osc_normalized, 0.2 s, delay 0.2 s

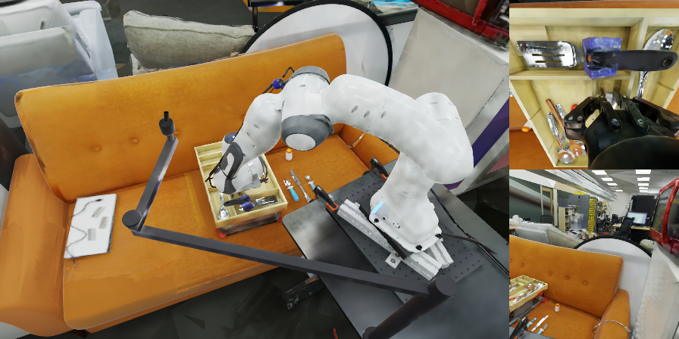R 459 344 135, 3 0 -100, 20 98 1, 25. Camera -259 655 1265, 55 -31 -78, -49 -87 0

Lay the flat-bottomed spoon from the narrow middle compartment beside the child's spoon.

[0.000, 0.000, 0.000, 0.000, 0.000, 0.000, 0.48]
